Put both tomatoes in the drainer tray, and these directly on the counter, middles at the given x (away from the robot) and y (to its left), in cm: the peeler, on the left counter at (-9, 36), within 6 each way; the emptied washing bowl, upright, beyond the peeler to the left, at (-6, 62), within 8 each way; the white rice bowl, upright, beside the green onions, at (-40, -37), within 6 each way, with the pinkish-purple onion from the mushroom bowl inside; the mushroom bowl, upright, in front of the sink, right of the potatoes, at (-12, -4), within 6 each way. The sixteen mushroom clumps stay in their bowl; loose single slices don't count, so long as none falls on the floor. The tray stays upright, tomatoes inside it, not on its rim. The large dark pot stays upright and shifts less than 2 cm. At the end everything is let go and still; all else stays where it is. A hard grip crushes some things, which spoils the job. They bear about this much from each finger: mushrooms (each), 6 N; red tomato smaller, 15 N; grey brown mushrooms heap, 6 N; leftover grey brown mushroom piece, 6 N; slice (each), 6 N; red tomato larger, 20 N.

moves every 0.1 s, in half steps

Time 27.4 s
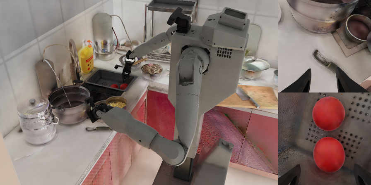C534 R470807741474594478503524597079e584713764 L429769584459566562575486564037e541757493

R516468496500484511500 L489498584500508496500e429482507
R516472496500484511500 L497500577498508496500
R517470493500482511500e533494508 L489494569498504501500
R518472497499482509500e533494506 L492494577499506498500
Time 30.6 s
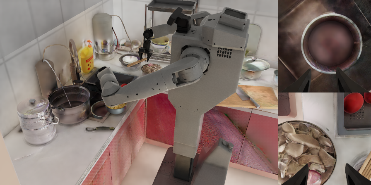C534 R512773762487597478408496539055e624694769 L431799681481595524586504551037e466725565

R543500541514476492500 L452596494474492504500e498490581
R543502541516478491500 L448586493478490505500
R536504535513480495500 L448576493480490504500
R532504530511482495500 L452578487481490501500
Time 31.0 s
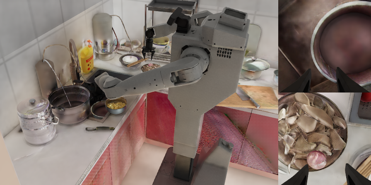C534 R519773769495599486403498523055e627693768 L421817678478597508582514556037e468725579

R527504524510486494500 L461566484484492502500
R521504520509488494500 L467548488488492503500
R515502515506490498500 L475532493492494501500
R514502514506492498500 L479530487492496501500
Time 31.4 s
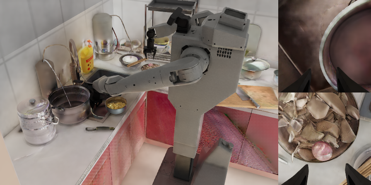C534 R523774773499600491401500515055e628692768 L415827675477597499579519558037e470727588

R514502514506494498500 L483520490
R511502511506494498500 L485516491496498500500
R506502504 L491508493
L495500498
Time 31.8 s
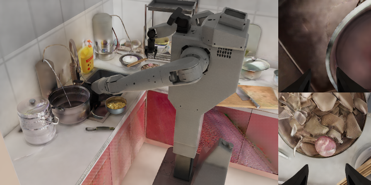C534 R525774774500600494401501512055e629692768 L413830673477597496578521559037e471727591

hold
hold
hold
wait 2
R499516498 L507512506503506497500
